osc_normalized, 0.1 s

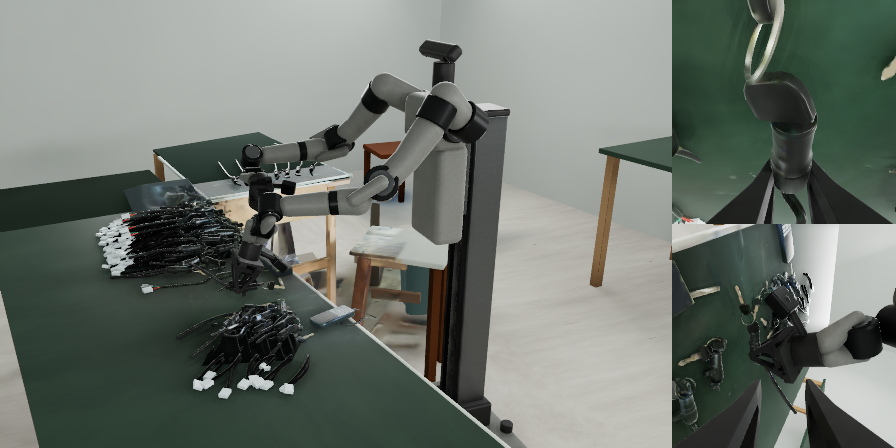R 455 -156 178, 6 91 -41, 1 41 91, 27. L 587 32 37, 35 1 -94, 1 100 1, 19. Camera 931 1691 829, -33 -88 -34, -94 35 0

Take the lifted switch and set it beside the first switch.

[0.000, 0.000, 0.000, 0.000, 0.000, 0.000, 0.41, 0.002, 0.003, -0.019, 0.007, 0.000, -0.002, 0.86]
